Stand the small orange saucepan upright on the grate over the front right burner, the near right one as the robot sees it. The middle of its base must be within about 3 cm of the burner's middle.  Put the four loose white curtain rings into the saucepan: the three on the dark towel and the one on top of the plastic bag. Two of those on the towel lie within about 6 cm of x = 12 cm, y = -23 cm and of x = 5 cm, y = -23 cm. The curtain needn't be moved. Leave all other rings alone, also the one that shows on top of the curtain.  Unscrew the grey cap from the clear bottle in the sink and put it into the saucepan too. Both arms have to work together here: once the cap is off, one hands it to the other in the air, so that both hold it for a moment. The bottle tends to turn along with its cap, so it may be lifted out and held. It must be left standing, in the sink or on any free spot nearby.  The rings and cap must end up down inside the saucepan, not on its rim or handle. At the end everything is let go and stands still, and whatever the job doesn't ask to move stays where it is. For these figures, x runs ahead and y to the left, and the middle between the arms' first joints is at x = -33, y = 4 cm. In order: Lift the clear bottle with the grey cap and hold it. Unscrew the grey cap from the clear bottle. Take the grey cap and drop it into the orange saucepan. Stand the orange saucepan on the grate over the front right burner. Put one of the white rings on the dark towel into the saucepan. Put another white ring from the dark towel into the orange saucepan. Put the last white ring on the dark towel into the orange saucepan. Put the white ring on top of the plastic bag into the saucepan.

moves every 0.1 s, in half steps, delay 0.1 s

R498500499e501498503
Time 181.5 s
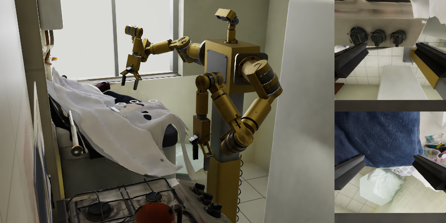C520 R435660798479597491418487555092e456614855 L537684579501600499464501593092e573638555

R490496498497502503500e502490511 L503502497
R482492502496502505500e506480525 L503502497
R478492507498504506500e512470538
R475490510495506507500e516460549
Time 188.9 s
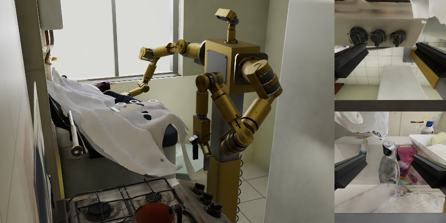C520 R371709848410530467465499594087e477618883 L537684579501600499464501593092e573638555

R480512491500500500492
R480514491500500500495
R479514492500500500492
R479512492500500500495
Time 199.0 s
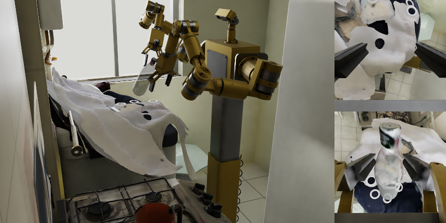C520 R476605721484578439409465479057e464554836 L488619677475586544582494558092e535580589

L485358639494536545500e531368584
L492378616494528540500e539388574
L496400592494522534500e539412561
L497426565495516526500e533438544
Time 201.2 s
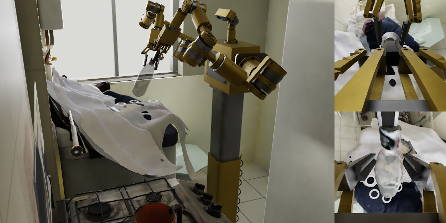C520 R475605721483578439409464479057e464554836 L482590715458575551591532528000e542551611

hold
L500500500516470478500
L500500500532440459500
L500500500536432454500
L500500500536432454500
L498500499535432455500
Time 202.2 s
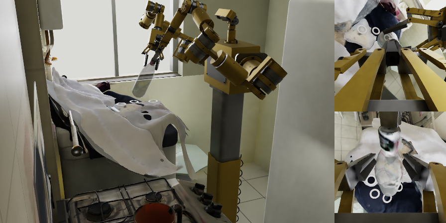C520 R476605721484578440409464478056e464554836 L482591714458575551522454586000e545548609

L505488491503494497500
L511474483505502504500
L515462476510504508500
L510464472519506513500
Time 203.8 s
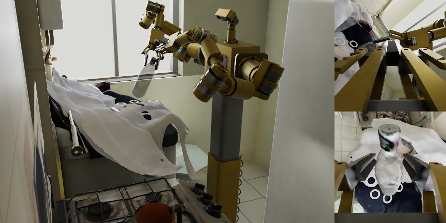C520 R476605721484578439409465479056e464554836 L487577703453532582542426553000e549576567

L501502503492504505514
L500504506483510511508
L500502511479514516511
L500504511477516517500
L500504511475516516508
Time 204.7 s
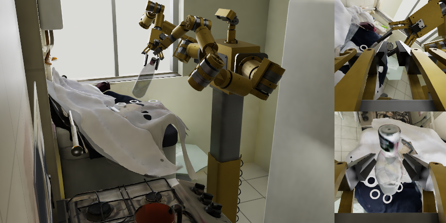C520 R476605721484578439409465479056e464554836 L486580705460548578567457561020e545568577

L502504513475516516508
L502504513475516516511
L500504513477516517507
L500504513477516517510
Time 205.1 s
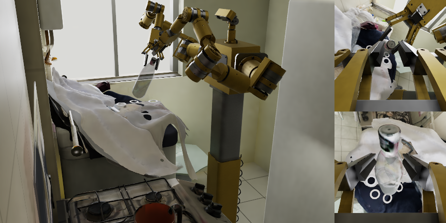C520 R476605721484578439409465479056e464554836 L485581707462558573579478558031e543562586

L500506513477514517507
L502502511485508512505
L501502509486508510507
L500504506483510511507
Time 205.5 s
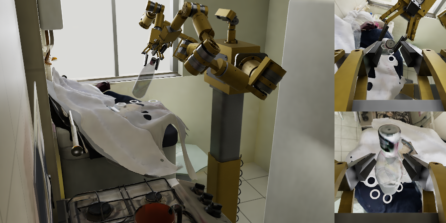C520 R476605721484578439409465479056e464554836 L486582709463564567585495552040e543557593

L501504509483510511505
L500504506486510510507
L500504506486508508507
L500504506488508509505
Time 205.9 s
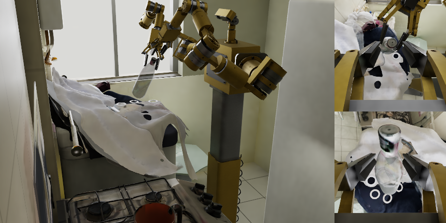C520 R476605721484578439409465479056e464554836 L485583710462568562588507546048e543554598

L502502507488508509500
L501502504492504505500
L501500504493504506507
L499502504491506507507
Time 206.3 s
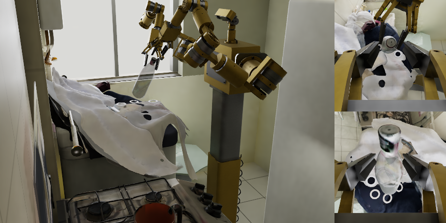C520 R476605721484578439409465479056e464554836 L485583711461571559590515541051e543551602

L499502504489506507505
L501502504489506507500
L501502504491506507500
L500504506491506507500
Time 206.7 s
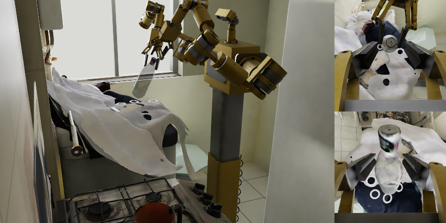C520 R476605721484578439409465479056e464554836 L485584712460573556591522536056e544549606

L500504506489506507500
L501502504489508507500
L501502504492506505500
hold
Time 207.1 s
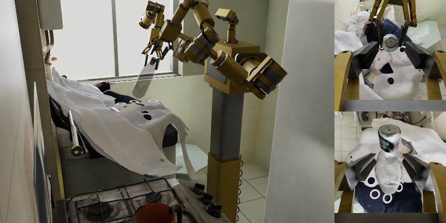C520 R476605721484578439409465479056e464554836 L485585713459575552591529529056e544548609

hold
hold
hold
L497504503494498500500
L493510506490498498500
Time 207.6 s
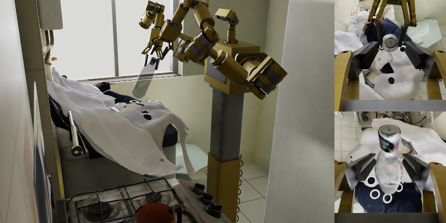C520 R476605721484578439409465479056e464554836 L485585713459576551591530529056e545547611

L496510511492498499500
L497510509492498497500
L495510509492498497500
L495510509494498498500
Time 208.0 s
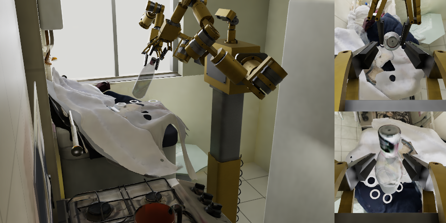C520 R476605721484578439409465479056e464554836 L483587714459579545591531528056e546546618

L497508508494498498500
L498508506494498498493
L497506508494498500493
L496506505494498500495
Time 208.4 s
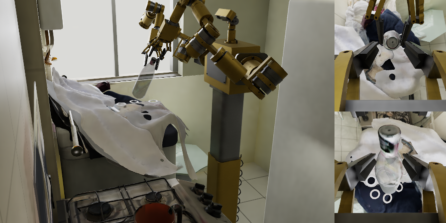C520 R476605721484578439409465479056e464554836 L482588715459581541591531529052e546545624

L498506506
L498506506496500499500
L499504504e513488517
L499504504498498499500e512488513
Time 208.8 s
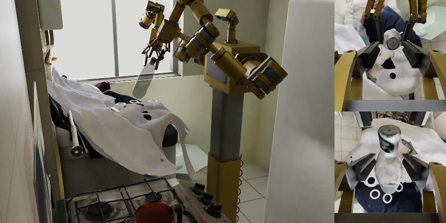C520 R476605721484578439409465479056e464554836 L482590716460583538591531528049e547545628

L494500498
L497502501496498499500
L499504504
L500504506
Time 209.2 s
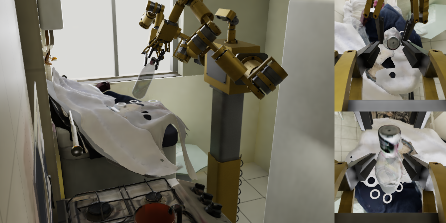C520 R476605721484578439409465479056e464554836 L481590716460584536591531529049e549543631

L499504504496500499500
L497504501e511494521
L500506506498498499500e511492517
L496504501496498501500
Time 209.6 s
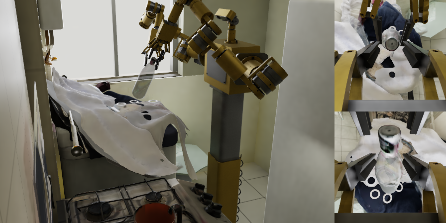C520 R476605721484578439409465479056e464554836 L481591717461585534591531528049e550543635

L497504501
L501502504
hold
hold
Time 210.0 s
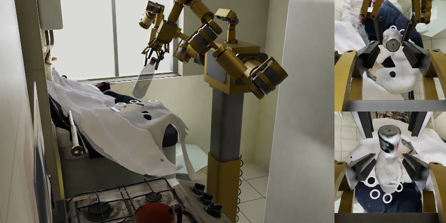C520 R476605721484578439409465479056e464554836 L480592717460585533591531528049e551543638

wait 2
L501502503496498499493
L504502506494498498493
L504502508496498499460
L501502504498500499460
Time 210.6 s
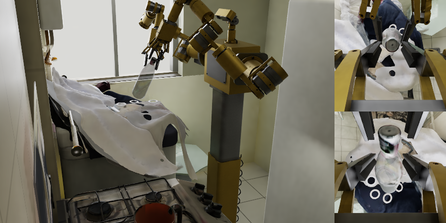C520 R476605721484578439409465479056e464554836 L481592718461587531591531529037e552543642

L501500503500500500470
L502500501500500500476
L500500500499500502476
L500500500500500500476
